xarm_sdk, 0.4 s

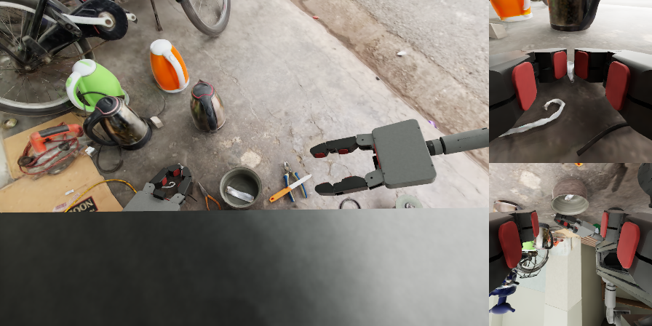R 423 -244 253, 0 85 -53, -100 1 1, 106. L 530 260 21, 89 -33 -32, -37 -93 -5, 4. Base. Camera 139 1 950, 41 -1 -91, -1 -100 0
right.set_servo_cartesian([423.0, -243.6, 253.1, 178.9, 58.2, -91.5])
right.set_gripper_position(850)
left.set_servo_cartesian([530.2, 260.4, 21.4, -171.1, -70.8, -30.0])
left.set_gripper_position(33)
base.move(0.0, 0.0, 0.0)

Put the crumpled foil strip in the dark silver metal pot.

right.set_servo_cartesian([423.3, -244.1, 251.7, 178.9, 58.2, -91.5])
left.set_servo_cartesian([531.3, 261.2, 20.9, -171.2, -71.2, -29.6])
left.set_gripper_position(26)
